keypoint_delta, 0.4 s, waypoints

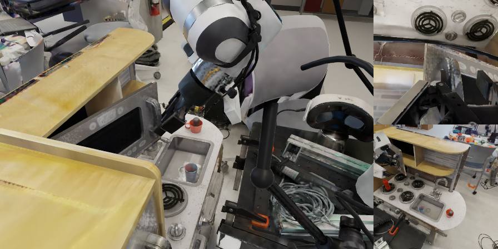R -60 383 518, -60 80 6, -11 0 -99, 45. Camera 698, 0 59 81, 100 0 0

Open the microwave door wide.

R498498506501499497501500506
